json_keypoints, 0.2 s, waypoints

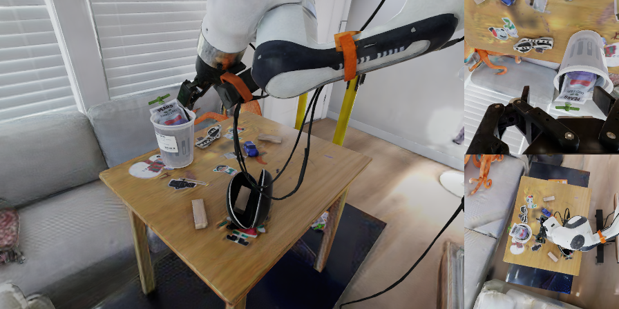R 753 107 198, 55 -32 -77, 19 95 -26, 89. Camera 335 586 436, 48 -70 -53, -82 -57 1
{"arm": {"points": [686.7, 146.1, 290.5, 742.6, 56.0, 212.5, 763.6, 158.8, 184.4]}}

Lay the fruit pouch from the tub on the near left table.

{"arm": {"points": [774.3, 171.5, 292.4, 831.0, 77.7, 219.4, 860.3, 178.8, 192.9]}}
